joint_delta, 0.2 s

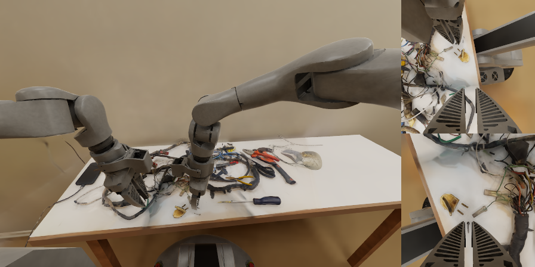R joints 15 -11 -116 -91 100 -61 0, 174 41 19, 2 9 -100, 97 -24 0, 14. L joints -2 87 94 -146 -18 52 -62, 122 214 113, 9 -21 -97, -99 5 -11, 23. Base. Camera -237 24 576, 87 -1 -50, -1 -100 0

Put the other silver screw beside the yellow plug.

R501500498500500500502502 L500500500500500500500502
